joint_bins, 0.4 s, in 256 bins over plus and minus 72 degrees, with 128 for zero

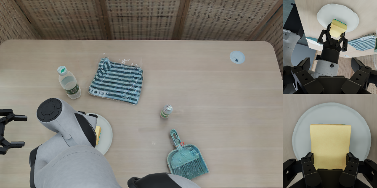R joints 75 25 -26 -128 19 149 91, 371 144 51, 1 -2 -100, -98 22 -1, 59. L joints 17 1 19 -141 -45 93 -91, 360 295 216, 0 -87 -49, 96 13 -23, 85. Camera 186 -66 896, 37 -4 -93, -9 -100 1

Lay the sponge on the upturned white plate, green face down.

128 128 128 128 128 127 128 57 128 128 128 128 128 128 128 255
